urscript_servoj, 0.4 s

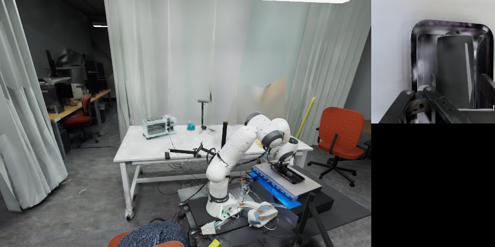R joints -45 -29 -130 -127 -12 163 92, 623 106 121, 28 32 -91, 95 6 31, 62. Camera -458 -783 926, 28 90 -34, 95 -30 0
servoj([-0.7902, -0.5123, -2.2615, -2.2155, -0.2070, 2.8389, 1.6095])
rq_move(77)

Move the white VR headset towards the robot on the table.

servoj([-0.8516, -0.4643, -2.1971, -2.2353, -0.1718, 2.8052, 1.5942])
rq_move(79)
